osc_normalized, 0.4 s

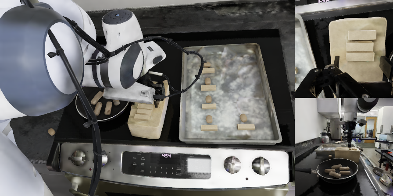R 513 5 107, -1 -1 -100, 12 99 -1, 73. Camera -4 -208 872, 56 22 -80, 14 -98 -17

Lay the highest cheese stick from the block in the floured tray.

[0.000, 0.001, -0.024, 0.000, 0.000, 0.000, -0.64]
